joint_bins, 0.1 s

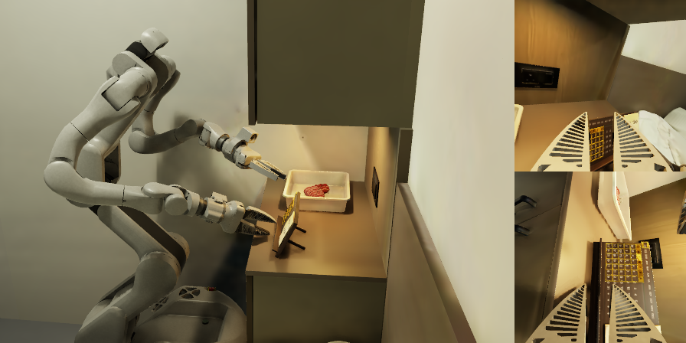R joints -98 -30 3 -131 -60 4 15, 424 -163 41, 83 37 -41, 43 2 90, 40. L joints 81 7 23 -148 -7 44 -4, 448 -73 186, 79 -55 -25, -50 -83 25, 41. Camera 554 -1766 822, -10 93 -34, 99 10 0

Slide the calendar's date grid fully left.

115 127 139 117 133 129 129 90 128 128 128 126 128 130 128 89
